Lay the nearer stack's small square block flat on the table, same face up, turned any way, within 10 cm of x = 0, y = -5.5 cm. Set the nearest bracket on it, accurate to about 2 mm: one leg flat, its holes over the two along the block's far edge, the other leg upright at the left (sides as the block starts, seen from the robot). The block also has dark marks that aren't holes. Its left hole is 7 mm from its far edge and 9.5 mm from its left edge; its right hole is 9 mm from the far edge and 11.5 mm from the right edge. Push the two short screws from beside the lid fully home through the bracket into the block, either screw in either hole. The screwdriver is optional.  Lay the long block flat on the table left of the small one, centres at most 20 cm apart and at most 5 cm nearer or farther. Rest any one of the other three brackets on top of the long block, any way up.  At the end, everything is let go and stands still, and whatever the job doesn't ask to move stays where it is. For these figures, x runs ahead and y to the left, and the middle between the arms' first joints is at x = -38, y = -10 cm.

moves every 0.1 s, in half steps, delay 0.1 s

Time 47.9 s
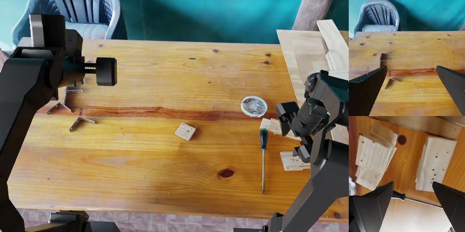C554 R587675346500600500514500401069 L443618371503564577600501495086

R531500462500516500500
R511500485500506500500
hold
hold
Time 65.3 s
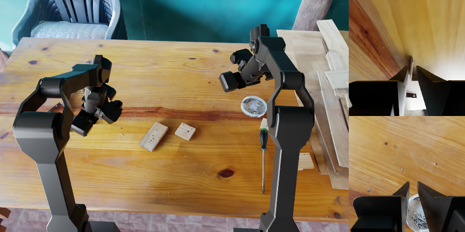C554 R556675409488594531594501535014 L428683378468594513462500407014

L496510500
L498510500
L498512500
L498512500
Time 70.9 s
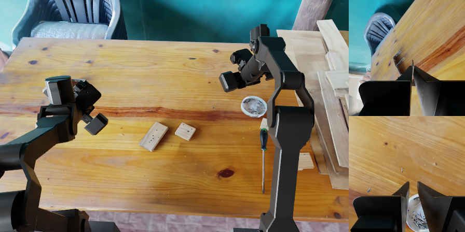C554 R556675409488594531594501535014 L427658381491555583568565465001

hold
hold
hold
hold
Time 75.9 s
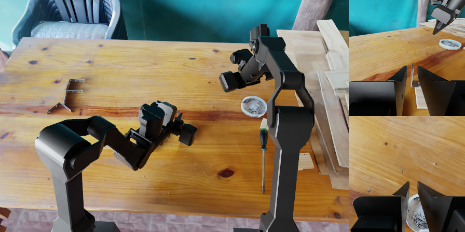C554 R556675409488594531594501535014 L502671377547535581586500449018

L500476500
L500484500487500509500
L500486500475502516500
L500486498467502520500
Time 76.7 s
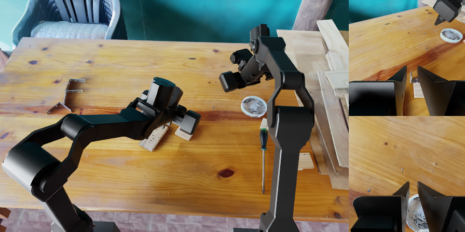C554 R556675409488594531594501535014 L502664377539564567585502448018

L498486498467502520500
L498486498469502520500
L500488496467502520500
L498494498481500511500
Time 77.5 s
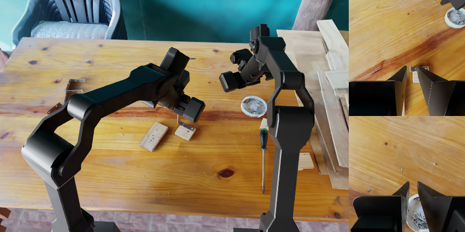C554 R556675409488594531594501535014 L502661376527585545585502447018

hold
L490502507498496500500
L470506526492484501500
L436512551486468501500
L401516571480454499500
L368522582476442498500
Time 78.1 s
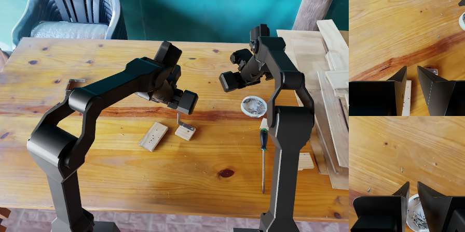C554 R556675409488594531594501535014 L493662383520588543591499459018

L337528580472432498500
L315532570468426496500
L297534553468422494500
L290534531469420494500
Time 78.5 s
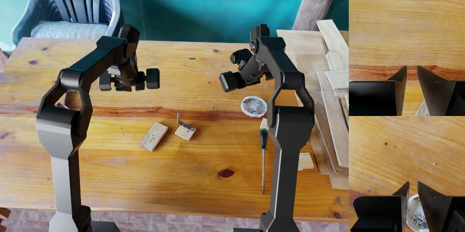C554 R556675409488594531594501535014 L459668398503595530600494507018

L294536507469422492500
L307534488473426492500
L330532472475434492500
L361528466479444493500
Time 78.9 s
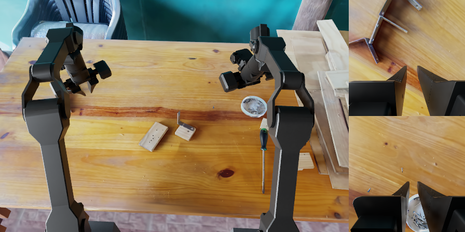C554 R556675409488594531594501535014 L419675399497600510581497558018

L399520467486458495500
L442512478492476497500
L477506492496492498500
hold
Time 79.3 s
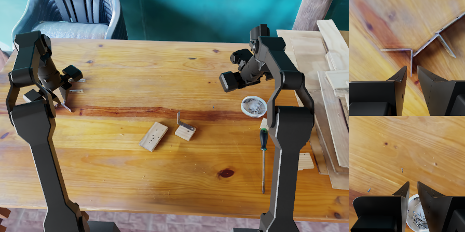C554 R556675409488594531594501535014 L401679393499600500564501577018

hold
hold
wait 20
L500516500
L500542504
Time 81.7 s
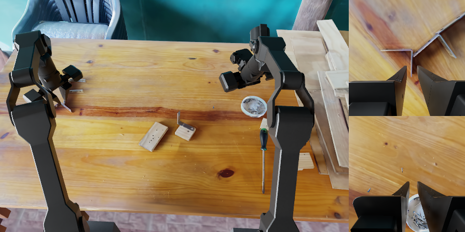C554 R556675409488594531594501535014 L402679393499600500564501577018

L502550504
L502530502
L500508500
hold
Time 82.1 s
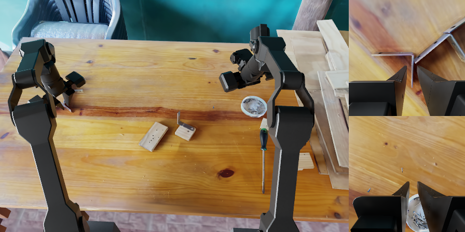C554 R556675409488594531594501535014 L402686393499600499564501577018

hold
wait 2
L500498500500500500482
L500500500500500500482
L500500500500500500495
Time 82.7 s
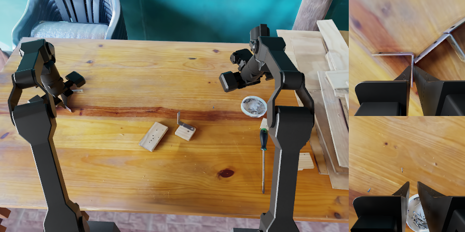C554 R556675409488594531594501535014 L402686393499600499564501577002

hold
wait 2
L500490500
L500474500
L500472500
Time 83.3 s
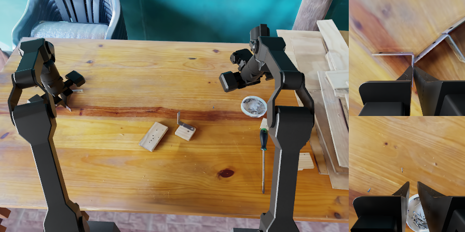C554 R556675409488594531594501535014 L402685394499600500564501577000

L500474500
L500476500
L500486500
L500496500
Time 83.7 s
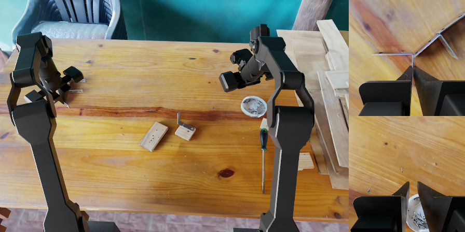C554 R556675409488594531594501535014 L402680394499600499564501577000

hold
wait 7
L514500501500506500500
L552498504500524500500
L603496505500548500500
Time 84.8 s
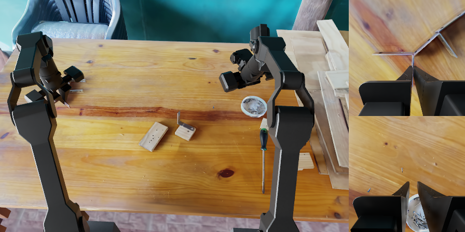C554 R556675409488594531594501535014 L404680393499600499567501575000

L648494497500572500500
L679496481500588500500
L697500458500600500500
L700502433502606502500
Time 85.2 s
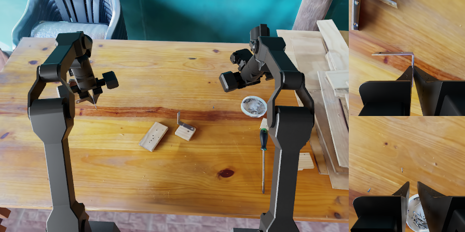C554 R556675409488594531594501535014 L434679391499600499595501532000

L688504410500608502500
L665508394500604502500
L636510390500594500500
L603510396502580500500
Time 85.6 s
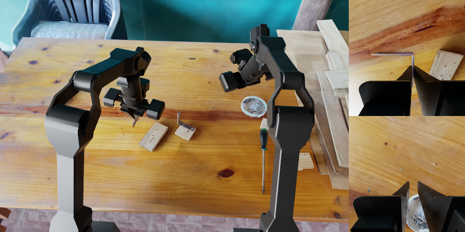C554 R556675409488594531594501535014 L470680373499600500592501460000

L572506417502562500500
L538504447500538500500
L515502479500514500500
hold
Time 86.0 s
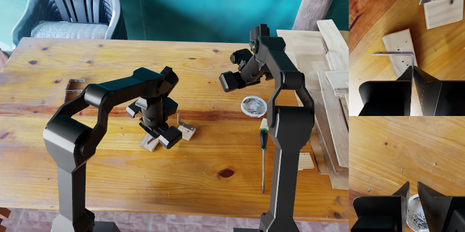C554 R556675409488594531594501535014 L482681359499600500570501429000

hold
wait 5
L500502500
L500506502
L500510500
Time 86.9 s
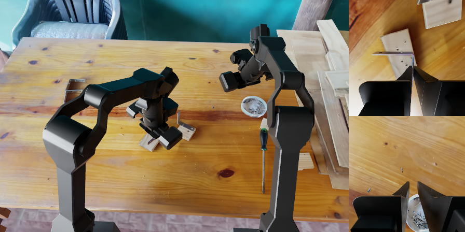C554 R556675409488594531594501535014 L483681358500600501570501429000

L500512500
L500512498
L500510498
L500506500
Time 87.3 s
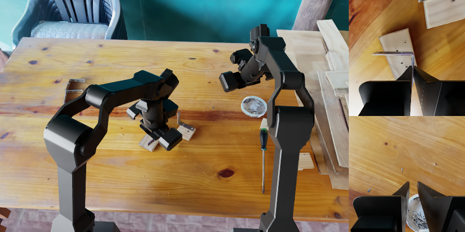C554 R556675409488594531594501535014 L483683358500600501570501429000

hold
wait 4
L500502498500500500526
L500500500500500500526
L500488500500500500519
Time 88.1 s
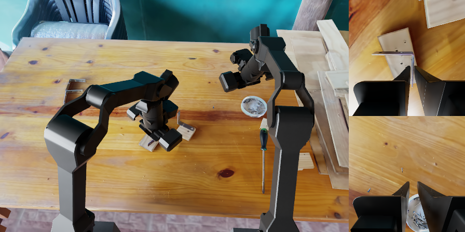C554 R556675409488594531594501535014 L482684358500600501570501429017

L500474502
L500472500
L500474500
L500474500
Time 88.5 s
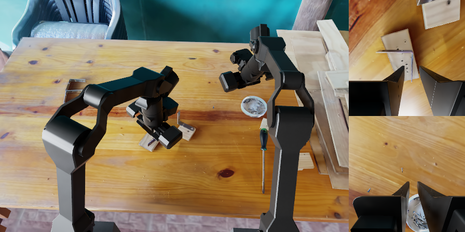C554 R556675409488594531594501535014 L483680358500600500570501429025

L500484500
L500494500
hold
hold
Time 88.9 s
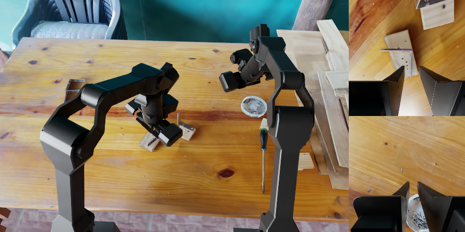C554 R556675409488594531594501535014 L483677358500600501570501429025

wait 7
L480496503498494500500
L428488507498478500500
L370478503500460500500
L335474490500448500500
L334476472500446500500
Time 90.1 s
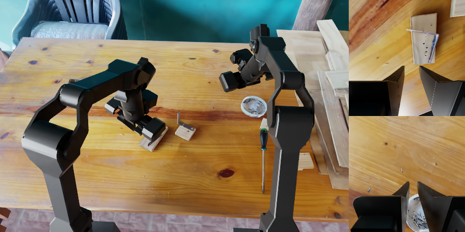C554 R556675409488594531594501535014 L465674359500600500583500444025

L361482460500452500500
L411488468500468500500
L465494485500488500500
L494498496
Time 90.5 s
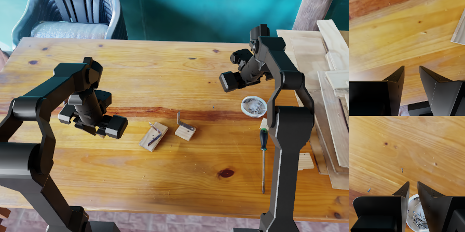C554 R556675409488594531594501535014 L441671353500600500595501469025

hold
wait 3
R483514515
R453542538
R439552541
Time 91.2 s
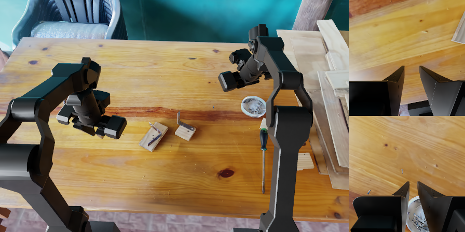C554 R554677411488594532594500535014 L441670353500600500595501469025

R465532521
R494510504
R506498502
hold
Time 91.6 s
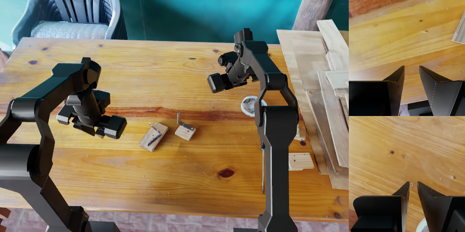C554 R548683415488594531594501534014 L441670353500600500595500469025

hold
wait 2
R498504500500494500500
R496508500500488498500
R496510502500486498500
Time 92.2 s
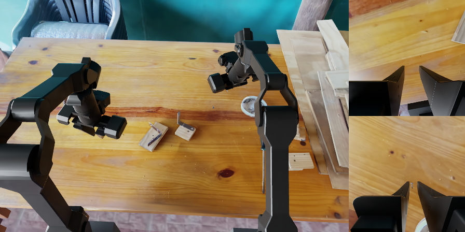C554 R548683415488594531593500536014 L441670353500600500595500469025

R496508502500488500500
R496506502500488500500
R498506502500492500500
R500508502
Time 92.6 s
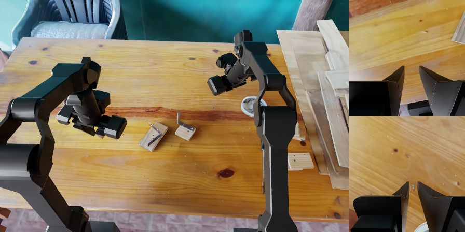C554 R547685415485594530589500545014 L441670353500600500595500469025

R498508504
R498508504
R498504502
hold
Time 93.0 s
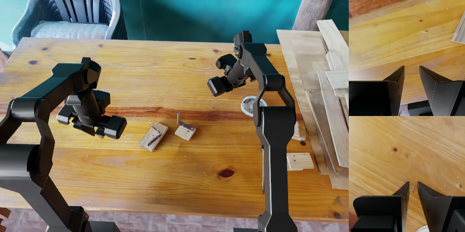C554 R547686416485594530589500545014 L441670353500600500595500469025

hold
hold
R500500500500502500492
R500500500500500500492
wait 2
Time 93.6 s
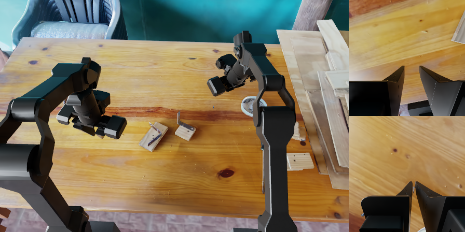C554 R547686416485594530589500545005 L441670353500600500595500469025

hold
R500490500
R500480500
R500484500
R500492500
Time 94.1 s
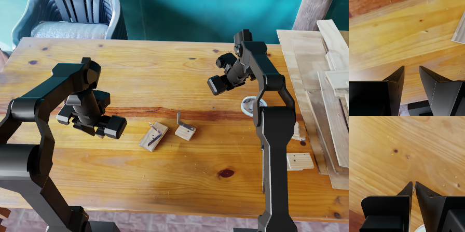C554 R547684416485594530589500545005 L441670353500600500595500469025

hold
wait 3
R498500498
R491500491500502500500
R487498483500506500500
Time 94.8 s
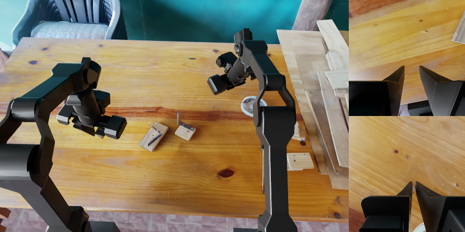C554 R547684415485594529589500545005 L441670353500600500595500469025

R478496472500508500500
R473494462498510500500
R473494454498512500500
R472496444500512500500
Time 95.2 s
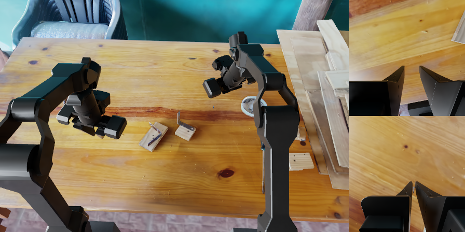C554 R542683409487595530592500540005 L441670353500600500595500469025

R471498436500512502500
R473502432500514502500
R477504430500514500500
R483506431500512500500
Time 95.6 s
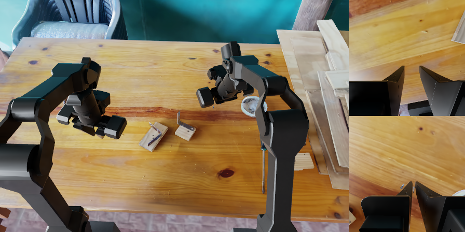C554 R536683395489595531595501530005 L441670353500600500595500469025

R485506435500510500500
R490508445500510500500
R493506456502508500500
R496504474
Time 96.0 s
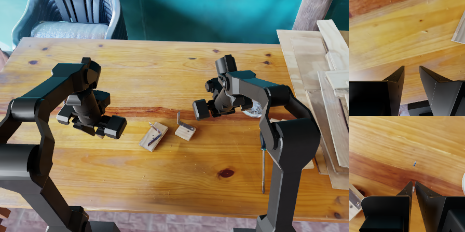C554 R534684384492595532597500525005 L441670353500600500595500469025

R497500490
hold
hold
hold
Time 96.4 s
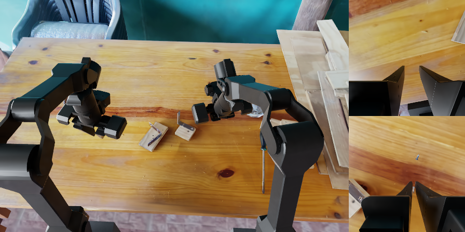C554 R534684382492594532597500524005 L441670353500600500595500469025

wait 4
R502504500
R500508500
R500510500
R502512498
R502512498
R502510498
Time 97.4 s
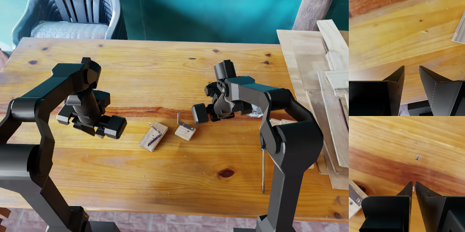C554 R534685382492594533597500524005 L441670353500600500595500469025

R500506498
R500502500
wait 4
R500502498498500500510
R500502498498500500510
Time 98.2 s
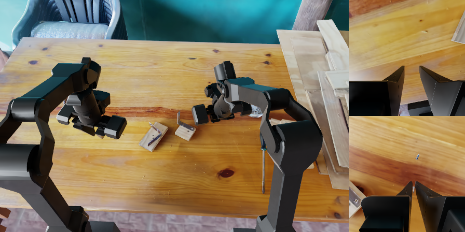C554 R534686382492594532597500524006 L441670353500600500595500469025

R500498500500500502505
hold
R500496500
R500494500
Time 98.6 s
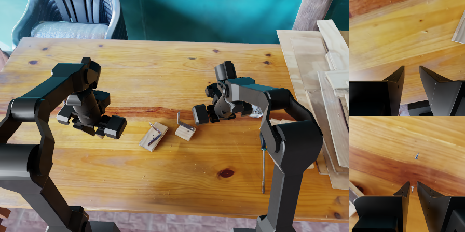C554 R535686382492594532597500523013 L441670353500600500595500469025

R500494500484502497500
R500494500469504494500
R500496500461504493500
R502500496461506491500
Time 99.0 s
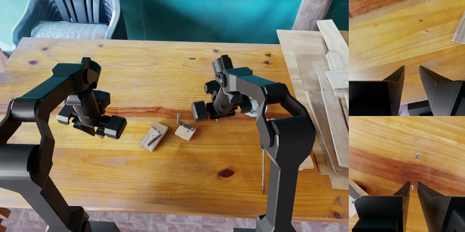C554 R534685382495599516598501522013 L441670353500600500595500469025

R500498500463506493500
R502498498461506493500
R500498500476502496500
R500498500492500499500
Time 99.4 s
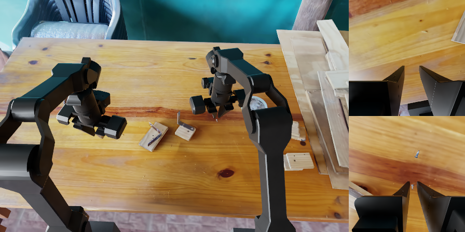C554 R535685382501600494598500519013 L441670353500600500595500469025

hold
hold
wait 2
R498502498492490499500
R498502498486480497500
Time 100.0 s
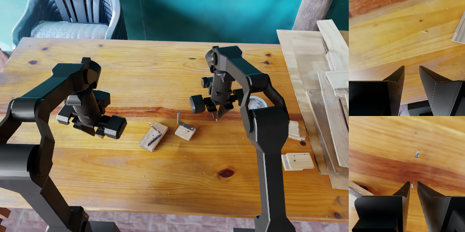C554 R534685382501600492598500519013 L441670353500600500595500469025

R500504498490484497500
R502506500496496498500
R500510502
R500508500
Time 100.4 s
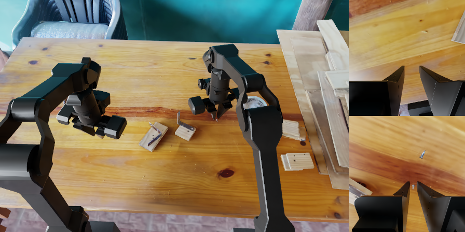C554 R534686382503599486596501527013 L441670353500600500595500469025

R500504500
hold
hold
hold
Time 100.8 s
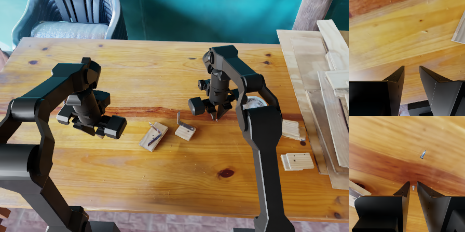C554 R534687382503599486596501527013 L441670353500600500595500469025

R500500500500500500493
R500500500500500500493
hold
hold
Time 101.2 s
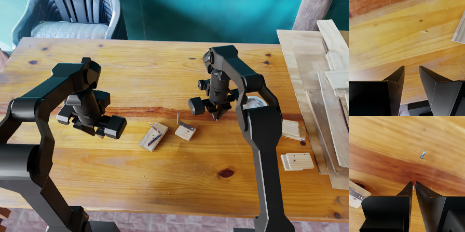C554 R534687382503599486596501527004 L441670353500600500595500469025

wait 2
R500490500
R500480500
R500484502
R500494500
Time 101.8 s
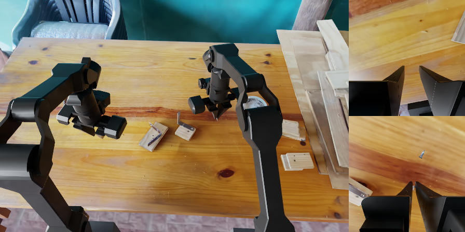C554 R534685382503599485596501527004 L441670353500600500595500469025

hold
hold
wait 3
R500498502516500505500
R500496502533500510500
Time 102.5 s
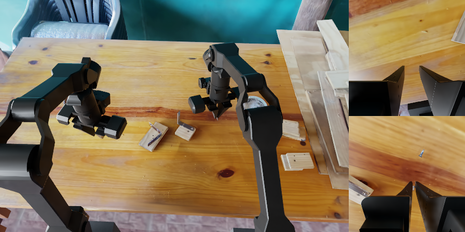C554 R534684381503599487596500527004 L441670353500600500595500469025

R500496504541500511500
R498496506541500511500
R498494504539498511500
R500494504539498511500
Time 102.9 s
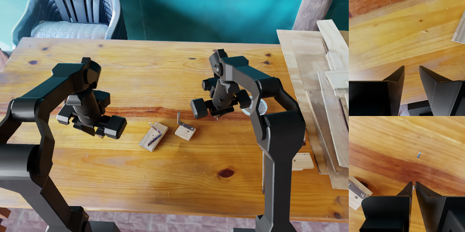C554 R534684382496599513596501526004 L441670353500600500595500469025

R500494504539498511500
R500494504541500511500
R498496504541498511500
R500494504539498511500
